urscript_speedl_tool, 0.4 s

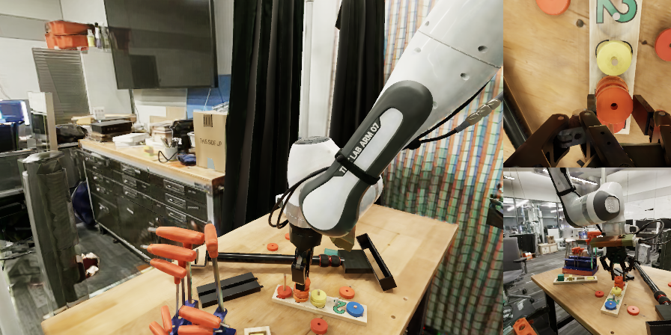R 118 433 576, 2 99 10, -37 10 -92, 36. Camera 497, 0 26 96, 100 1 0

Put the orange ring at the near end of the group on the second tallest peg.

speedl(in_tool([0.000, 0.001, 0.002, -0.08, 0.02, -0.01]), a=5)
rq_move(255)
